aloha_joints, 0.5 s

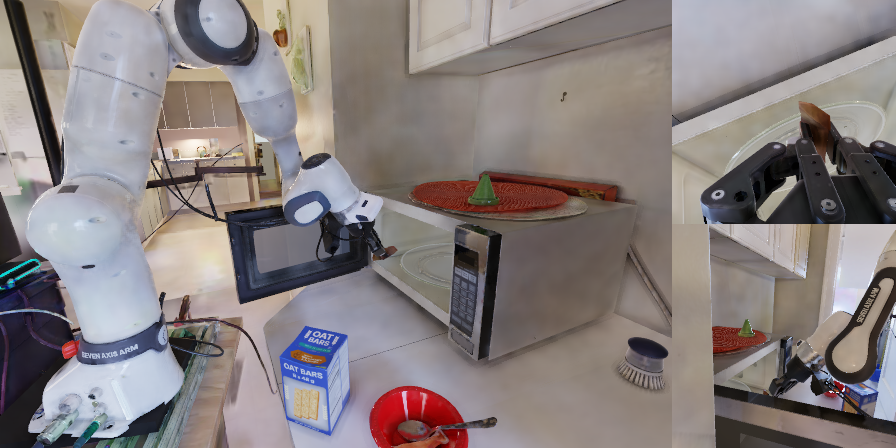R joints 18 20 18 -140 35 199 2, 541 289 166, 54 26 -80, -1 95 30, 17. Camera 301 -510 491, 13 95 -27, 99 -15 -4
[0.312, 0.352, 0.316, -2.442, 0.609, 3.481, 0.028, 0.19]

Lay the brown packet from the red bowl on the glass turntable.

[0.372, 0.783, 0.270, -1.964, 0.553, 3.613, 0.037, 0.01]
